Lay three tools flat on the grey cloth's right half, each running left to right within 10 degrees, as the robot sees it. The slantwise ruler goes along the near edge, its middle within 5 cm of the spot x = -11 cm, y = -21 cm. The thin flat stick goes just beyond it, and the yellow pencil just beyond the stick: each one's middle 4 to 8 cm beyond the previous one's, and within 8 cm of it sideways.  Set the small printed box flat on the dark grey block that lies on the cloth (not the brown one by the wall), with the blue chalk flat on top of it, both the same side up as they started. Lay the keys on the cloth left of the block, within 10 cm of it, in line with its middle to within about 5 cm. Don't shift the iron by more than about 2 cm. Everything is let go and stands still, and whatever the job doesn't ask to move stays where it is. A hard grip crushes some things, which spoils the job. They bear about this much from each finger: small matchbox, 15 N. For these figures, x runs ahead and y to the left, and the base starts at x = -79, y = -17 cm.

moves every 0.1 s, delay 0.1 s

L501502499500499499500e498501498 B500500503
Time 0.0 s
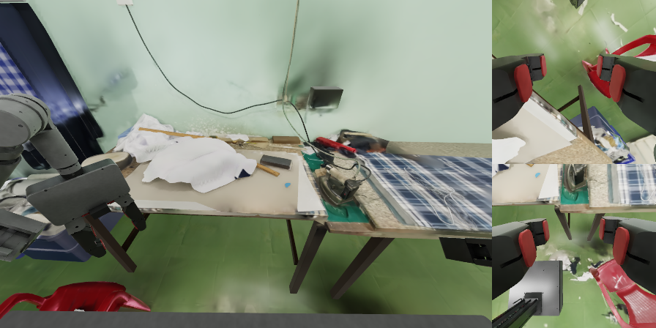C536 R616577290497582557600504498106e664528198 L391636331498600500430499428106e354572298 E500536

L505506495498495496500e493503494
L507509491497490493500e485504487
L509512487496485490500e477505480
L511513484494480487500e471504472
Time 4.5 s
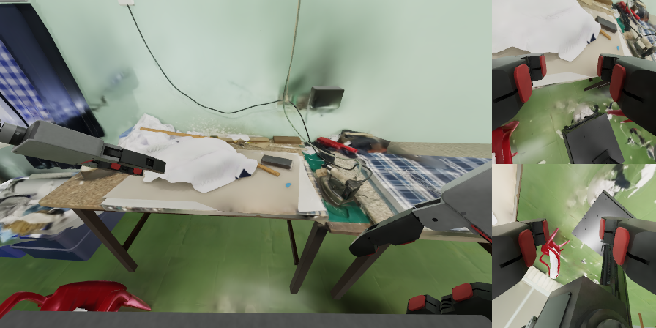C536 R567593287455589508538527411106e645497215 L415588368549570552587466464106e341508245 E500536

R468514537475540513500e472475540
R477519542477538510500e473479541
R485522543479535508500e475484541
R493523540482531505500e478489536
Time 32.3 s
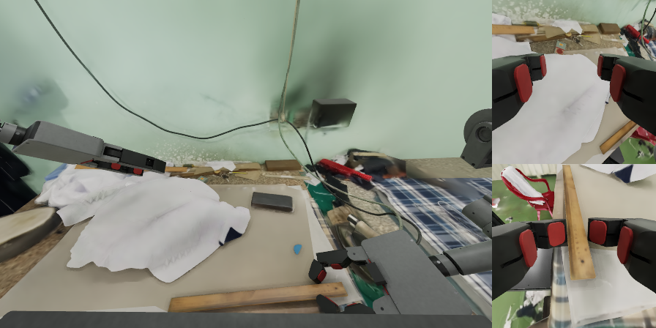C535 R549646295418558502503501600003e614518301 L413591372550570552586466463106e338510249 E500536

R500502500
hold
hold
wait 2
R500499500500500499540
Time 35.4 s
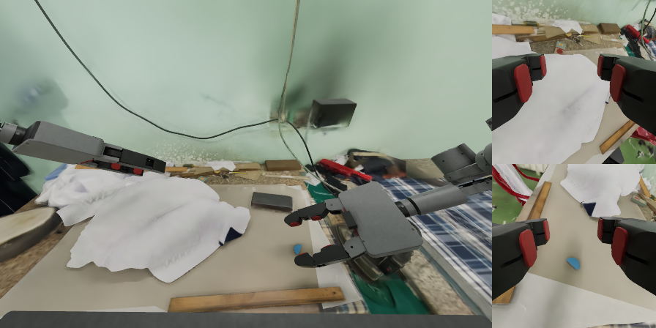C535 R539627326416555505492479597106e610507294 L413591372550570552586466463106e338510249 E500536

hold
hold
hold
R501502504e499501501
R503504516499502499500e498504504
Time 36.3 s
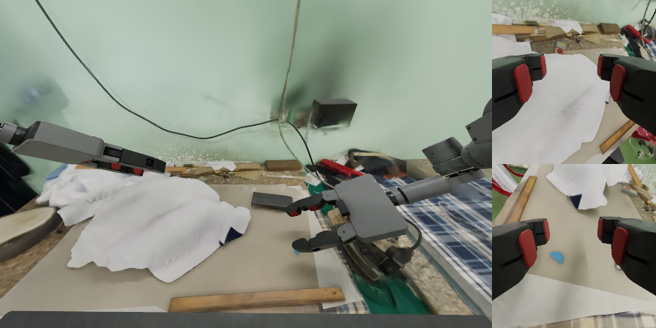C535 R543631344419557511501483599106e609513299 L413591372550570552586466463106e338510249 E500536

R503510558495508499500e494527519
R498508554494507500500e494528518
R493507550494506501500e494530517
R488506542495505501500e495528515
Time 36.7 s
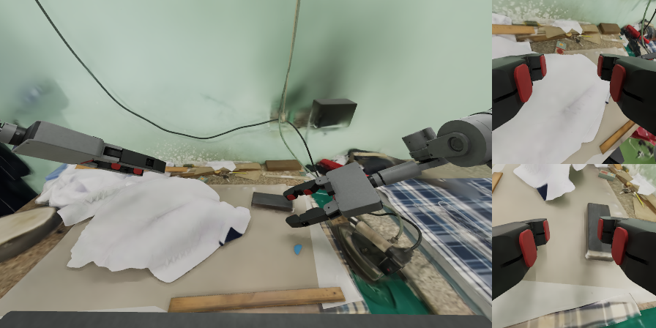C535 R544635368420559515512491599106e607524306 L413591372550570552586466463106e338510249 E500536

R483505535495504502500e494527513
R481503527495503502500e495525511
R481502518495502502500e496521508
R484501511496501501500e497516506
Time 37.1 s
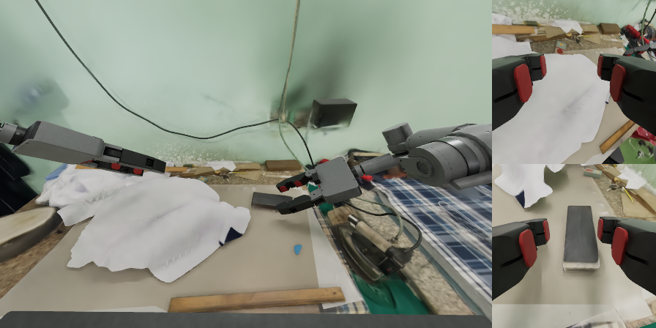C535 R536636381420558515517499598106e605534311 L413591372550570552586466463106e338510249 E500536

R491501505e498510503
R496501502e499506502
hold
hold
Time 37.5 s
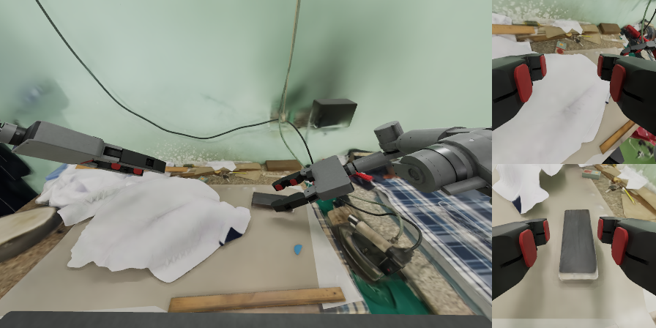C535 R534636381420558514517500599106e604537312 L413591372550570552586466463106e338510249 E500536

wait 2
R500506501
R500512501500500501500
R500515500
R500514500
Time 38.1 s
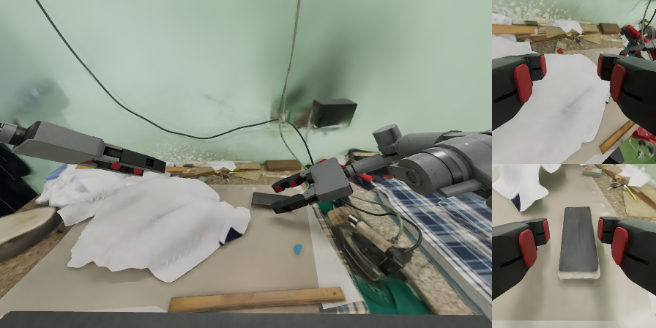C535 R534640381419557513517501599106e605540312 L413591372550570552586466463106e338510249 E500536

R500514500
R500514499
R500514497
R499508498
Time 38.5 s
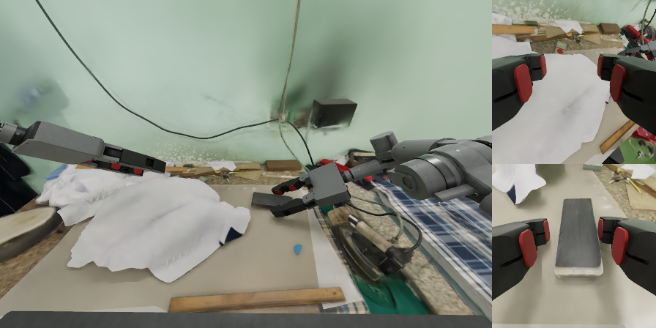C535 R534645381419557513517501599106e605543313 L413591372550570552586466463106e338510249 E500536

R499503496
R499501493
R502500492
R505500492500502500500
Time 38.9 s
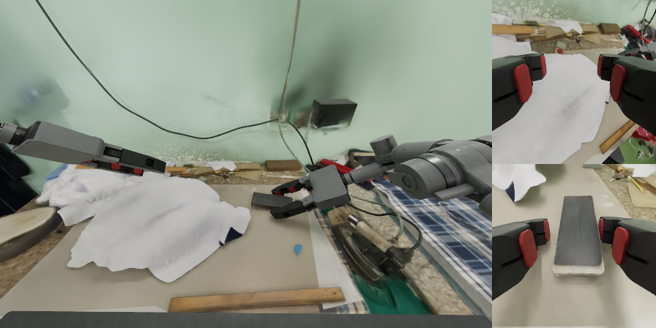C535 R534646379419557515518500598106e605541312 L413591372550570552586466463106e338510249 E500536

R506500491500503500500
R506500491500503500500
R506500492500504500500
R506500492500504500500
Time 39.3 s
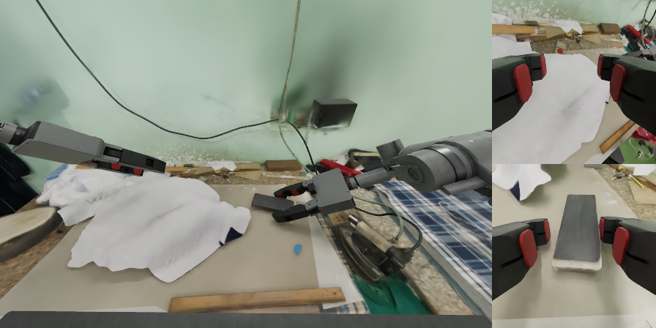C535 R536646375419557518522500598106e604537311 L413591372550570552586466463106e338510249 E500536

R504495497
R502489504
R500488506
R502489502
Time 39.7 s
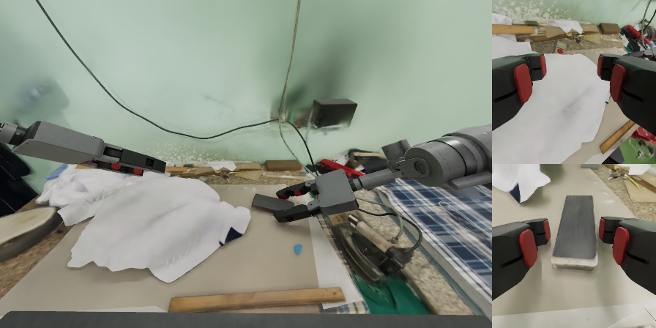C535 R538643376420557519524501597106e604532310 L413591372550570552586466463106e338510249 E500536

R504488500
R505486500
R505486499
R505487499
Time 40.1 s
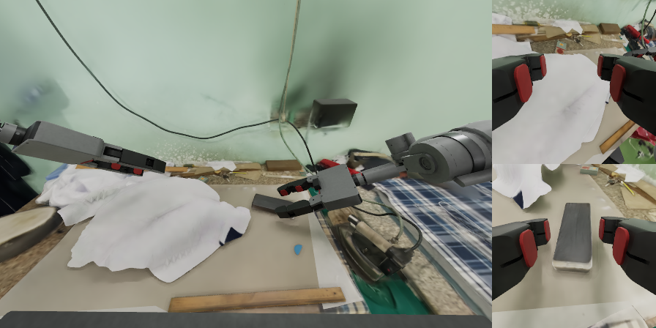C535 R539638376420557519524500597106e604530309 L413591372550570552586466463106e338510249 E500536

R504487499
R504486499
R504487499
R502493500
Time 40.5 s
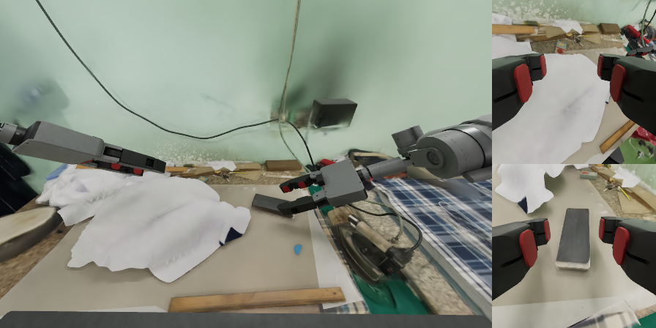C535 R541632375420557519524500597106e604527307 L413591372550570552586466463106e338510249 E500536

R501498500
hold
hold
R503500496499499500500e504501500
R510498487498498500500e512498498
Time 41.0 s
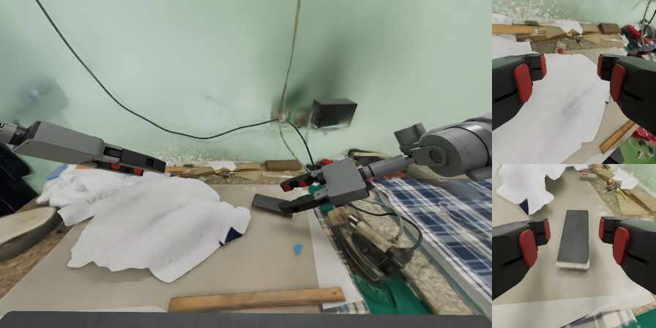C535 R542631374420557518523501597106e608525306 L413591372550570552586466463106e338510249 E500536

R518496475497496500500e522494494
R524492465497494500500e530491490
R528491458496493500500e535490487
R529489456497492500500e537491484
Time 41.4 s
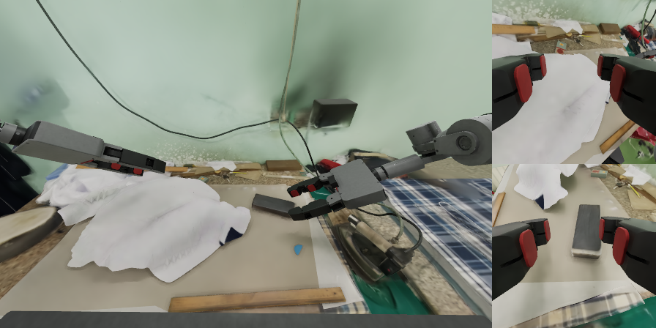C535 R552628359419558508514506599106e618522302 L413591372550570552586466463106e338510249 E500536

R528489459498492500500e536492483
R525490465499492500500e532494484
R520493474500494500500e523496487
R512496483500497500500e514497491
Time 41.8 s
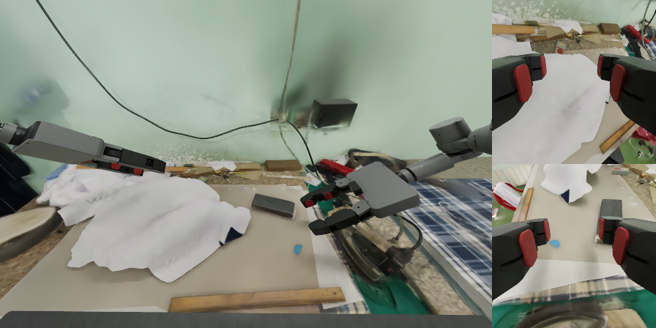C535 R560624345418557499504508600106e628520297 L413591372550570552586466463106e338510249 E500536

R505499493e505498496
hold
hold
hold
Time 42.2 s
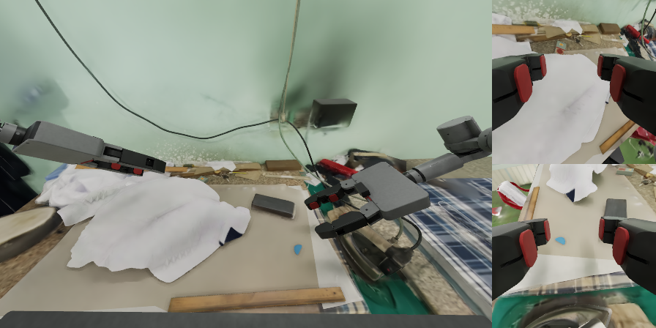C535 R561624344418557498504508600106e631519295 L413591372550570552586466463106e338510249 E500536

hold
R499498497501498500500e500499499
R496491487502495501500e504496495
R492481473504491504500e509492488
R489472459507486506500e514489482
R488464446511481507500e518486476
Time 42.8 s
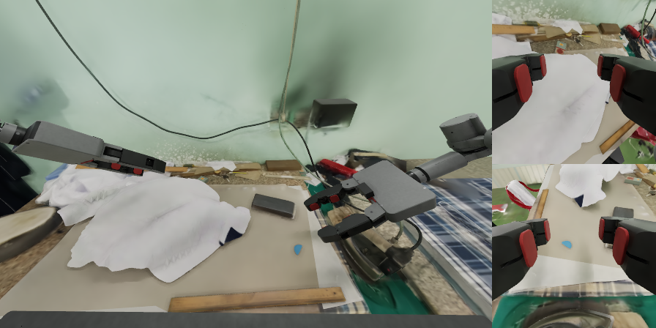C535 R557615331416553489487499599106e635515289 L413591372550570552586466463106e338510249 E500536

R487458434514476509500e521485470
R490457424518472509500e523486467
R497460417522468509500e524487462
R507465413526463509500e525491460
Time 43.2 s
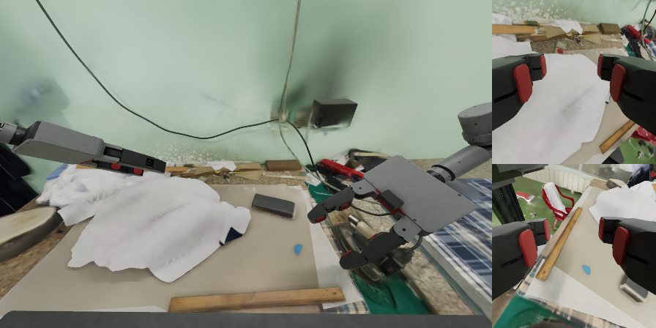C535 R554599302417548470454474585106e643511277 L413591372550570552586466463106e338510249 E500536

R519477416530460507500e524494459
R531490425534459504500e524496456
R543504441537459501500e523500456
R552515462540459498500e521504458
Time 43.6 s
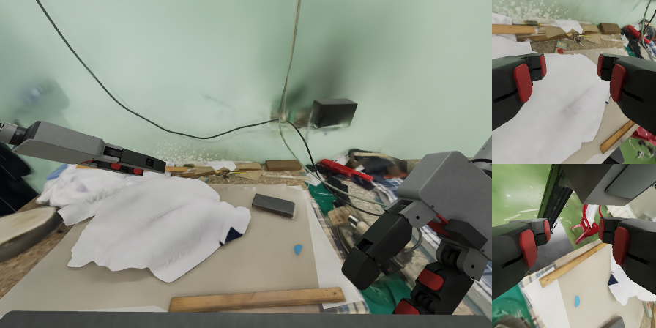C535 R565594271439563452422442524106e652509260 L413591372550570552586466463106e338510249 E500536

R557521486541461495500e519507462
R557520508539465492500e516509466
R555515528538469490500e515511470
R550507540536473489500e513512474
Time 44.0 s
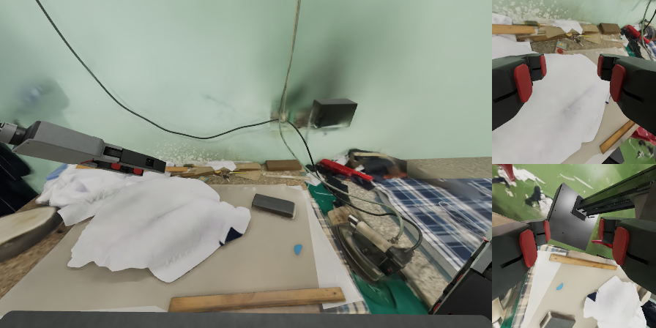C535 R589601271470591472424459450106e659512246 L413591372550570552586466463106e338510249 E500536

R543498544532479489500e511512477
R534492541526484491500e509511482
R525490532519489493500e506508487
R514493518511494495500e503505493
